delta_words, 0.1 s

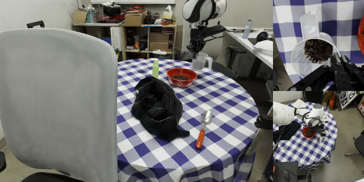R 332 324 891, 9 99 5, -88 10 -46, 3. Camera 439, -1 52 85, 100 1 0

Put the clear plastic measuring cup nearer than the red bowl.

R right 7 up 7 near 62 cw 8 close 3
